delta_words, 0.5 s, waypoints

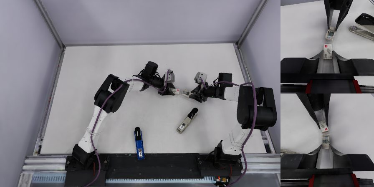R 253 925 520, -78 48 41, 46 0 89, 28. L 159 945 554, 94 32 -13, -14 2 -99, 33. Camera 963, -3 87 50, 100 3 0

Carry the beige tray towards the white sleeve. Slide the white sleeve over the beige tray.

R down 9 near 1 tipaway 0 close 3 L left 1 down 2 near 4 tipnear 1 cw 1 close 3
